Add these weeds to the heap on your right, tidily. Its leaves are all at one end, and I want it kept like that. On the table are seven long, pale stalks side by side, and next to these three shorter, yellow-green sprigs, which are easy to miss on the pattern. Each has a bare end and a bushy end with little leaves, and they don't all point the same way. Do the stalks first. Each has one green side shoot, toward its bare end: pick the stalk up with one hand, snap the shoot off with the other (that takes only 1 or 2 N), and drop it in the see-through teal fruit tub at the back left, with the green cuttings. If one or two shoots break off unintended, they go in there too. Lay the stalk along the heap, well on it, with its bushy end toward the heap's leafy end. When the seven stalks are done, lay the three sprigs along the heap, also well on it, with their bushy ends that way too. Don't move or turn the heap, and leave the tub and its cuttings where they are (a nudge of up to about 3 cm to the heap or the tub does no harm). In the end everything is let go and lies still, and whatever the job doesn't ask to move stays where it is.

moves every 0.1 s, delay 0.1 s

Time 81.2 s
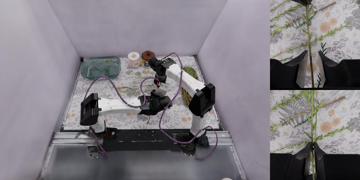C559 R539677367516592535594497466006 L530673340529556578592507461022

R498499506 L511486489497504495500
R498499506 L511486490497504495500
R498499506 L511487491497504494500
R499499505 L512487491497504494500
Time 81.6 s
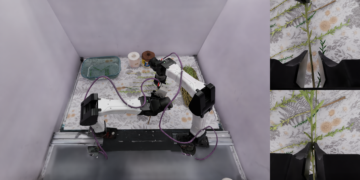C559 R539677368515592535594497467006 L530673339529556578591508460022

R499499504 L511487492497504494500
R499500504 L509489494498503495500
R500500503 L508492495498502495500
L505496498500501497500
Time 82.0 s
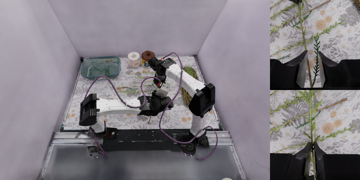C559 R538677370513591538594500466006 L533670336534557575590504456022

R507502493497500497495 L497502506
R508503491495500496495 L494505508501496502500
R508503490495499496495 L493506508501497503500
R507503491495499496495 L493506507501497503500
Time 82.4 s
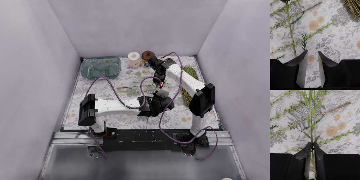C559 R537676371513591540594502465006 L535668334538557573589499454022

R505502493496499497495 L493506507502497503500
R503501496 L494506506501497503500
L495506504501498503500
L495506502501499503500
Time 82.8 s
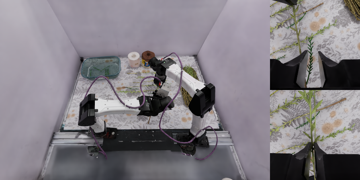C559 R539677369515592537594498465006 L535668335537556574590499456022

R499500503 L496506501
R498500503 L497506500
R499502502 L499504500
R499503501 L499503500
